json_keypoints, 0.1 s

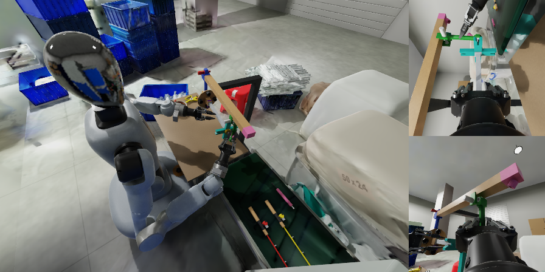R 481 -170 691, 70 51 49, 59 -80 -1, 18. L 491 38 621, 78 -62 -9, -9 2 -100, 33. Camera 75 -585 1304, 32 57 -76, 87 -49 0
{"right": {"points": [396.5, -232.0, 631.9, 469.8, -155.3, 691.1, 492.4, -185.7, 690.5]}, "left": {"points": [397.5, 112.5, 631.2, 488.3, 38.2, 594.6, 493.3, 37.3, 647.5]}}

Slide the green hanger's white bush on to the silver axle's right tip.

{"right": {"points": [396.7, -232.0, 632.1, 475.3, -162.5, 691.2, 487.2, -178.6, 690.9]}, "left": {"points": [393.3, 115.8, 632.4, 484.0, 41.5, 595.1, 489.2, 40.6, 649.3]}}
